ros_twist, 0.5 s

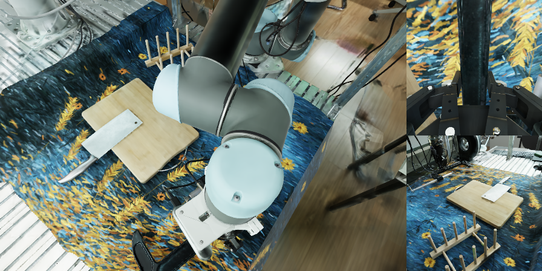R 644 287 52, 1 1 -100, -25 -97 -1, 40. Camera 737 296 655, -41 -28 -87, -61 79 3

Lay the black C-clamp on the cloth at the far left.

twist: {linear: {x: 0.002, y: 0.005, z: -0.002}, angular: {x: 0.00, y: 0.00, z: 0.02}}
gripper: {position: 0.000}
